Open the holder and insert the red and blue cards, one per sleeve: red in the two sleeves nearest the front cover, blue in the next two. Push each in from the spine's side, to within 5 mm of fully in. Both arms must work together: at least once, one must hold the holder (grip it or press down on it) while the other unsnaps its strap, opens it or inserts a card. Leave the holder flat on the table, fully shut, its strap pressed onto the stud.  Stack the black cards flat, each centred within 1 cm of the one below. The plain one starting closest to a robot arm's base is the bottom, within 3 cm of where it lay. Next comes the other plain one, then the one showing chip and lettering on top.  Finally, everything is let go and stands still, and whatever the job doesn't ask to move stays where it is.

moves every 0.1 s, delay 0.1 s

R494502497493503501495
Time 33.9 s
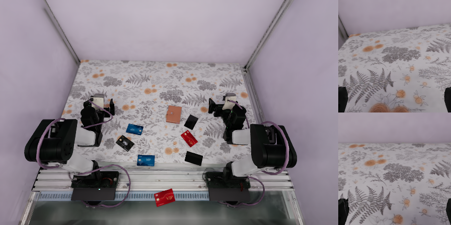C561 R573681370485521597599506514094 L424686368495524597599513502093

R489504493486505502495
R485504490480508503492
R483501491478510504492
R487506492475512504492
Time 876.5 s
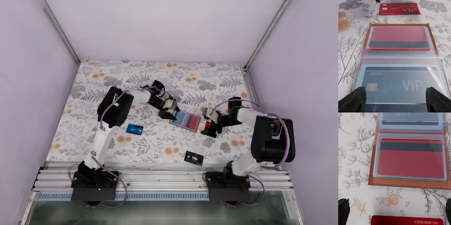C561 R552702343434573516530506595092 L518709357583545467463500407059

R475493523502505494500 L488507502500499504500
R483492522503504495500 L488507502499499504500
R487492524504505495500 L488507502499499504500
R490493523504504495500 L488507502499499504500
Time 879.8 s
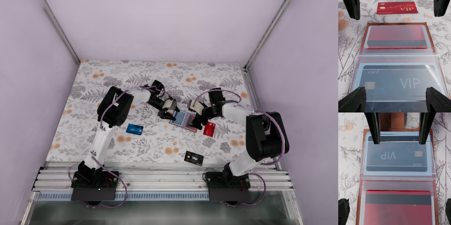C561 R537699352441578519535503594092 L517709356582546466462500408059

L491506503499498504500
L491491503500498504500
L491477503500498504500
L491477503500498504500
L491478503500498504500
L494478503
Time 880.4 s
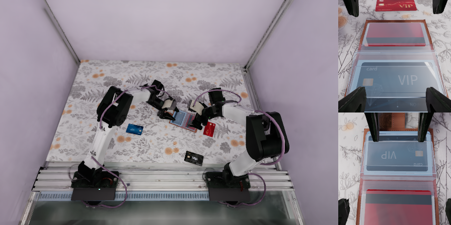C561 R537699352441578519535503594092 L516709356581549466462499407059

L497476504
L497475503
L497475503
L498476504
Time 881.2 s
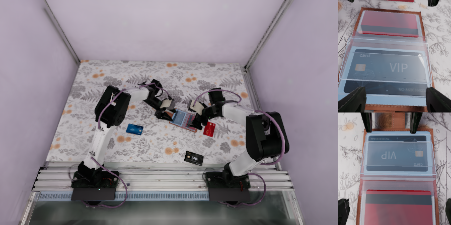C561 R537699352441578519535503594092 L512709355577553466464491407059

L509482506504501492500
L507487504503501493500
L506493502501501495500
L504498500500501497500
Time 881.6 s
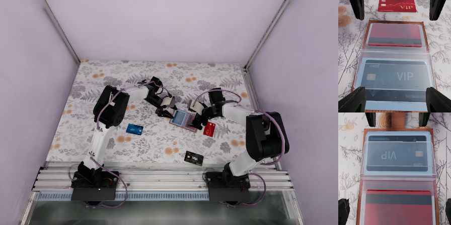C561 R537699352441578519535503594092 L514704357580551468464497407059

L502500499
L501502499
L500504498
L500504498
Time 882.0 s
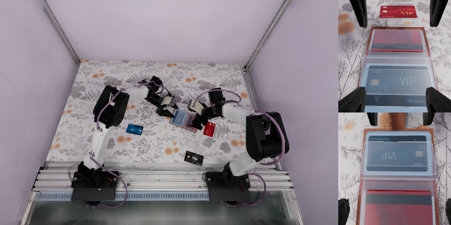C561 R537699352441578519535503594092 L515703357581549467463498407059

L500505498
L499505498
L499504499
L499504499
L500504499
R496505502500500500495 L492509501
R493509503500501500495 L486512504
R492510504500501500492 L485513504
R490514505500501500492 L487517503
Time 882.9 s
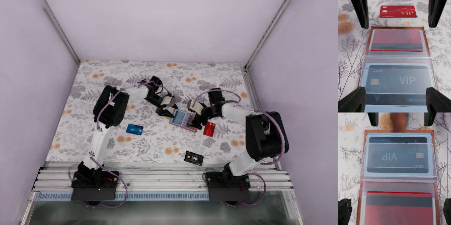C561 R536700352440578519534503594088 L514703358581549468463499407059

R492515505500501500492 L491521501
R492515505500502500492 L496523497
R495512504500502500492 L497520497
R498508503500502499492 L497516498
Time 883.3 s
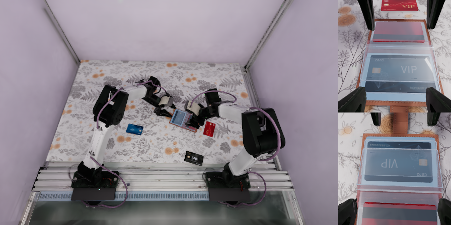C561 R533702353440578518533503594076 L512706359581550468464498407059

R500510501500502499492 L498515498
R500512500499502499492 L498517498
R500513500499502499492 L498519498
R501515499498502498492 L498521497
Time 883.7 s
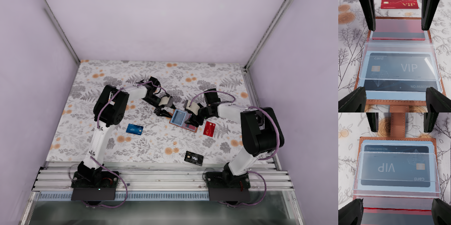C561 R532703355439577519533502594065 L512706359581550468464498407059

R501516498498502498494 L499522496
R501515497 L499521496
R501513497 L498519495
R502512496 L498518494
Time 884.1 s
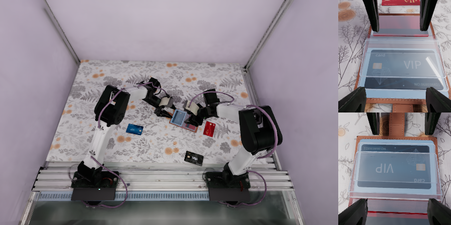C561 R532704355439577519533502594058 L512708360581549468464499407059

R502511496498502498500 L497516494
R503512495498502498500 L497516493
R503512495498502498500 L497516493
R503511495498502498500 L497516493
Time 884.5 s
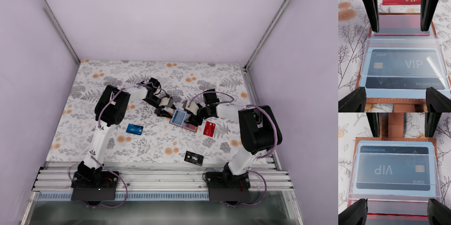C561 R532705355439577520533502594058 L512709360581549469464500407059

R503508497 L497515494
R502503500 L498510495
R502501501 L498507497
L498507497
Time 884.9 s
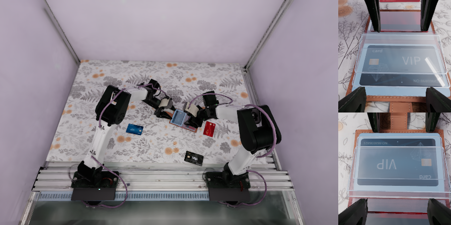C561 R532707354440578519535503594058 L512711359581548468464499407059

L497507498
L497507498
L497507498
L498507498
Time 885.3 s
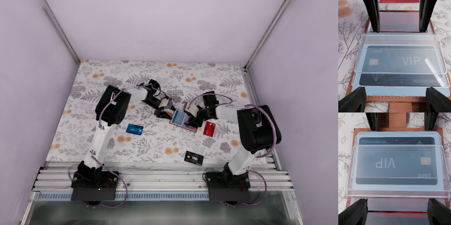C561 R532707354441578520535503594058 L512711359582548467463499407059

L498506498
L498506499
L498506499
L498506499
L498506499
L498506499
L498506499
L498505499
L498505499
L498505499
L498505499
L498505499
L498505499
L498505499
L498505499
R498500501 L498505499
R496500501 L498505499
R494500502 L498505499
R492501503 L498505499
R492501504 L498505499
R492502505 L498505499
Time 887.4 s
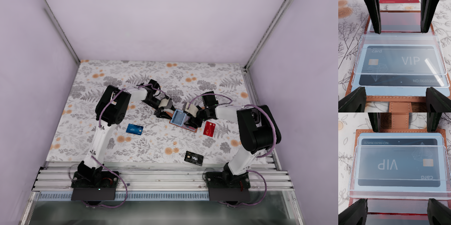C561 R531707354440578519534503594058 L512711359582547467463499407059

R493503507 L498505499
R493503508 L498505499
R493503509 L498505499
R492503510 L498505499
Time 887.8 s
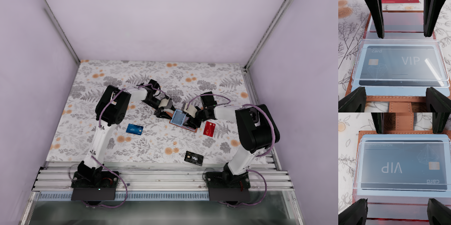C561 R530708353440578518534505594058 L512711359582547467463499407059

R492502510 L498505499
R492502511 L498505499
R493501511 L498505499
R494501510 L498505499
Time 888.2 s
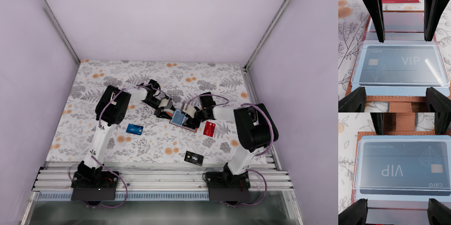C561 R529709353440578518534505594058 L512711359582547467463499407059

R495501509 L498505499
R495501509 L498505499
R496501509 L498505499
R496501509 L498505499
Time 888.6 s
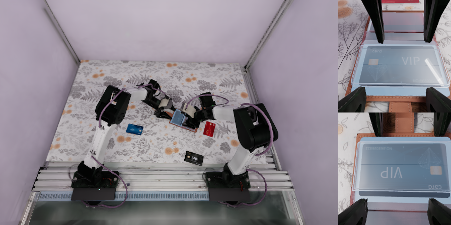C561 R529709354440578518534504594058 L512711359582547467463499407059

R496501508 L498505499
R498501505 L498505499
R498501505 L498505499
R498501505 L498505499
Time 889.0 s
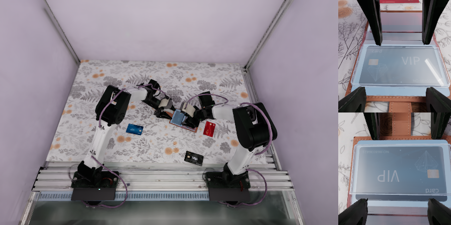C561 R528709355440578518535505594058 L512711359582547467463499407059

R498500505 L498505499
R498501505 L498505499
R498500505 L498505499
R498500505 L498505499
R498501505 L498505499
R498500505 L498505499
R498500505 L498505499
R501498503 L498498499
R504496501 L498491499
R504496501 L498491499
R506489501502500499535 L498484499
R507483500502500499535 L498477499
R508481503503500499523 L498478499
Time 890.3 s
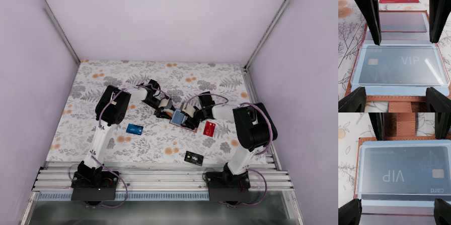C561 R528709354440578517535506594080 L512711359582547467463499407059

R507479502 L499478500
R506477502503499500500 L499478500
R506477501503499500500 L500478501
R506480501 L500478501
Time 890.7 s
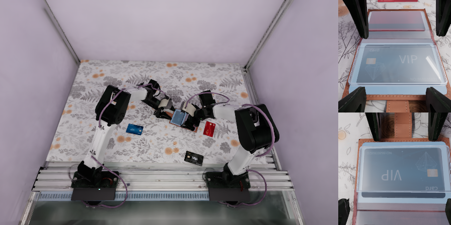C561 R529706354441579518535505594092 L511711358581548467463498407059

R506484501 L500478501
R506486501 L501479502
R506488501 L503479503
R506488502 L505479505503500495500
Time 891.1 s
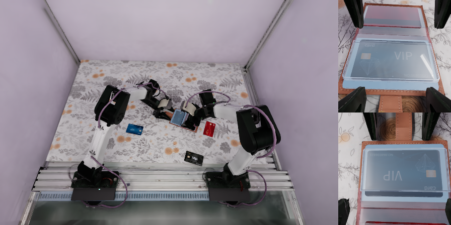C561 R529705354441579517534505594092 L510711357578552466464493407059

R506487502 L507480508505500494500
R505488503 L508481509506500493500
R503492502 L508484508505500493500
R501497500 L507489506504501494500
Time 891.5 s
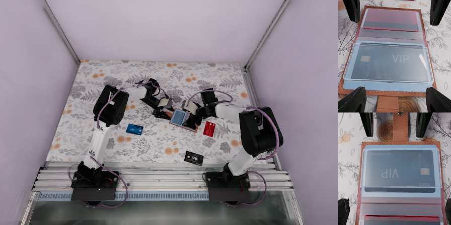C561 R530702354441578519534503594092 L510708357578552466465493407059

R500502498 L505493504503501495500
R500502498 L504496502501501496500
R499502499 L502499499500501497500
R499502499 L501501498
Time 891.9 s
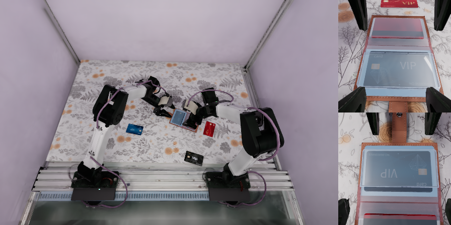C561 R530701354441578519534502594092 L511706359580550468464498407059

R500502499 L500502498
L499503498
L499504498
L499504498
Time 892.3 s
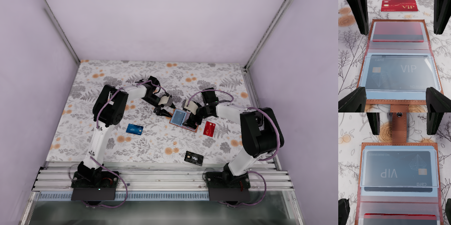C561 R530701354441578519534502594092 L511705359581549468464499407059

L499504498
L499504498
L499504498
L499504498
L485500499499497501500
L470495500499493500500
L460491501499491500500
L454481509502488498500
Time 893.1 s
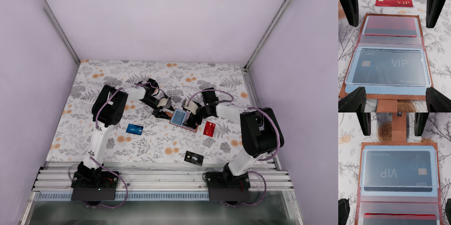C561 R530701354441578519534502594092 L508707356581549467466494406059

L454474516505487497500
L456477513505488497500
R489499496499506500500 L457482509503489497500
R479496494499512500500 L456486508502489497500
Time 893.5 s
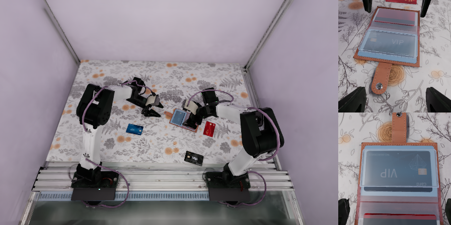C561 R530701354441578520534503594092 L494702358585549478478496403059

R474494493499516500500 L456489506502490498500
R468488494502519499500 L454490506502489498500
R470483500504522499500 L454489506503489498500
R473483503504524499500 L455490504502490498500
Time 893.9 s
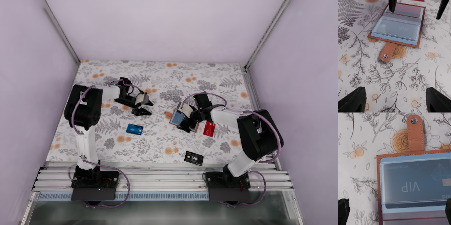C561 R522702350443579522543507590092 L481700360587548489489495401059

R470485502504528499500 L469492503502493498500
R466486501503531499500 L483494500502497499500
R476487503504526499500 L495497496
R474486505504528500500 L498497496
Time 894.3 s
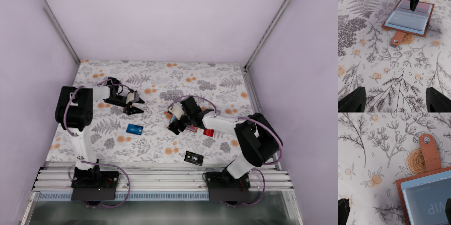C561 R511701346450581530558506581092 L472698362588547497498498400059

R472483509505531500500 L499496496
R463482508506535500500 L499496496
R454484502506535500500 L499497496
R460490500504537499500 L499498498
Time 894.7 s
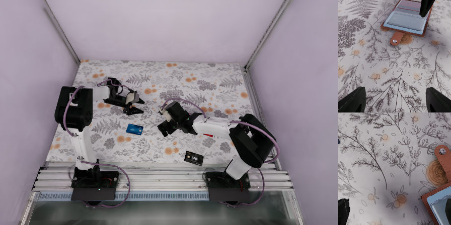C561 R500699343457581541574505567092 L472698361588547497497499400059

R466494501503538498500
R469495500504539497500
R469495499504539497500
R470496496505538496500
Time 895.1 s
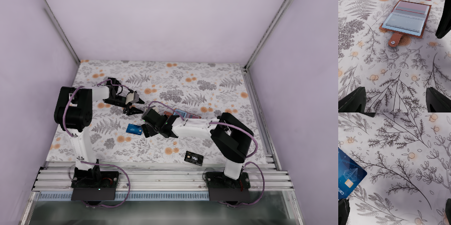C561 R485699341471581550590505544092 L472697361588547496497499400059

R472497494505538496500
R478498494505536495500
R484498494505532494500
R492498494505528494500
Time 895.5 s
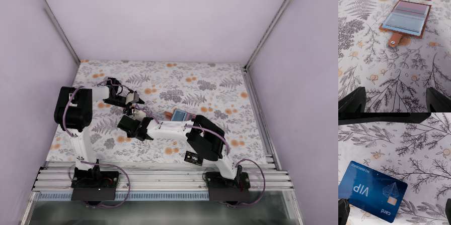C561 R469701338486582555599506516092 L472697361588547496497499400059

R503495497506520493500
R506494497506517493500
R506493498507514493500
R499491499507512494500
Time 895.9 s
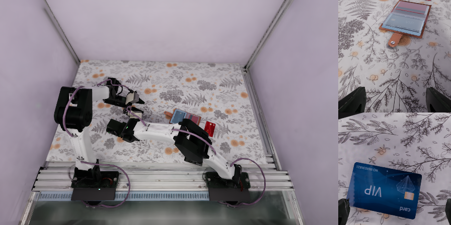C561 R465703336498584555600504497092 L472697361588547496497499400059

R499492498508510494500
R501492497507509494500
R502492497507508494500
R502491498507508494500
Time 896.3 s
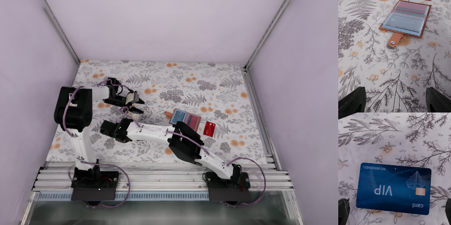C561 R462704335503584554599504488092 L472697361588547496497499400059

R502491499508507494500
R504491499508505493500
R507491499508503493500
R509490500508502493500
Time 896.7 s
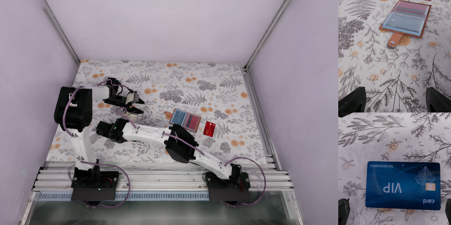C561 R459705335506584554598504482092 L472697361588547496497499400059

R508488501508501494500
R506488502508501495500
R505488502508500495500
R504490502508500496500
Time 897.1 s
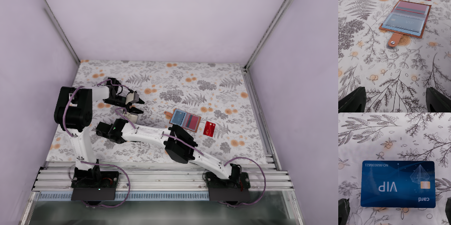C561 R460704334509583554598502481092 L472697361588547496497499400059

R505493503507500496500
R504495504505500497500
R503497505503501498500
R501499504
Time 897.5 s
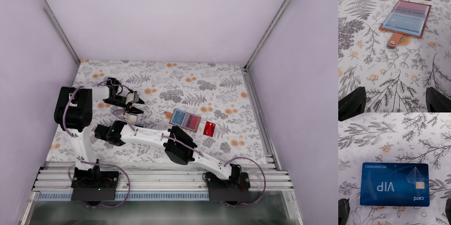C561 R461702334511580559598500481092 L472697361588547496497499400059

R500500503
hold
hold
hold
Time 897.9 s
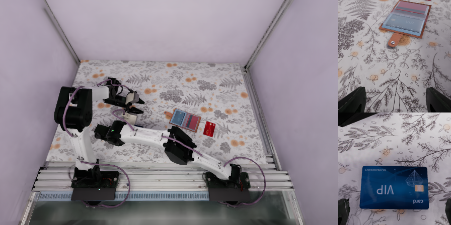C561 R461702335512579560598499481092 L472697361588547496497499400059

R500508502506500500500
R499513502511501499500
R499517503514501498500
R495511500512500500500
R495511499508500501500
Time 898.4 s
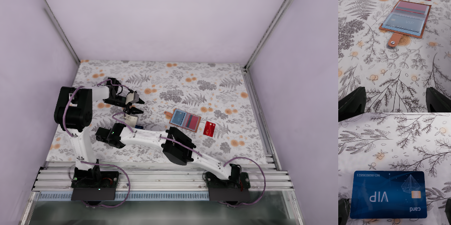C561 R462705336515574565598498480092 L472697361588547496497499400059

R496511498504500501500
R497511500
R498510499
R499508499
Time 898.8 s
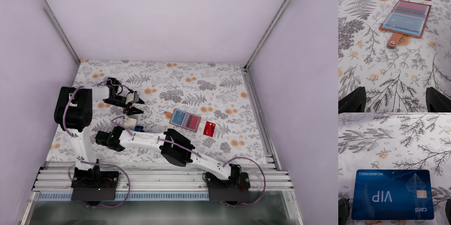C561 R462707335515571568598499479092 L472697361588547496497499400059

R499508499
R499510498
R499512498
R500514498
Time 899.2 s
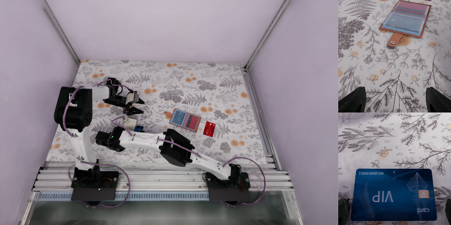C561 R461708335515571569598499479092 L472697361588547496497499400059

R500513498
R500511498
R499508498
R499507498
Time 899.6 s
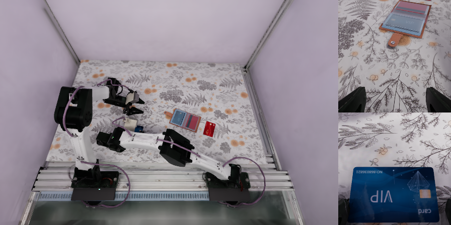C561 R461709335515571569598500479092 L472697361588547496497499400059

R500507498
R500507498
R500506498
R500506497
